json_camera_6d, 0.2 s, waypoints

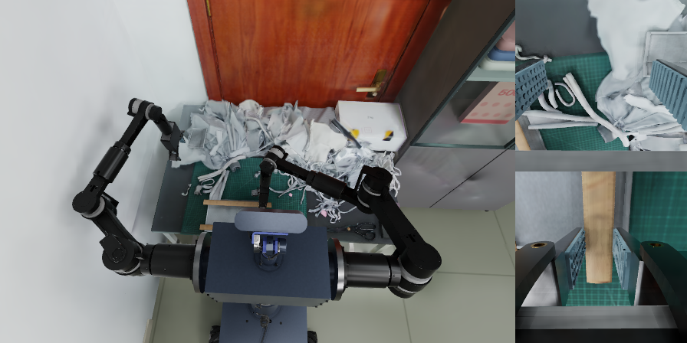R 23 154 1411, -4 49 87, 5 -87 49, 25. L -363 -98 1387, 2 33 95, 14 -94 32, 82. Camera 1360, -1 -49 -87
{"right": {"position": [0.023, 0.154, 1.411], "rotation": [-0.998, -0.065, -0.004, 0.055, -0.870, 0.490], "gripper": 0.025}, "left": {"position": [-0.363, -0.098, 1.387], "rotation": [-0.990, -0.126, 0.061, 0.139, -0.937, 0.320], "gripper": 0.082}}

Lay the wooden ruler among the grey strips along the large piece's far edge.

{"right": {"position": [0.018, 0.165, 1.429], "rotation": [-0.997, -0.069, -0.018, 0.052, -0.872, 0.486], "gripper": 0.000}, "left": {"position": [-0.363, -0.098, 1.387], "rotation": [-0.990, -0.125, 0.060, 0.138, -0.937, 0.320], "gripper": 0.084}}
